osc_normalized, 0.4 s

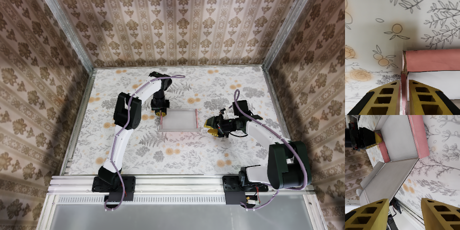R 241 -146 109, 17 79 -59, -29 -53 -79, 37. L 371 92 24, -25 -3 -97, -2 -100 3, 5. Camera -169 0 946, 50 3 -86, 0 -100 -3

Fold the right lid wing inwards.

[0.039, 0.014, 0.053, -0.076, 0.347, -0.219, 0.18, 0.000, 0.000, 0.000, 0.000, 0.000, 0.000, 0.97]
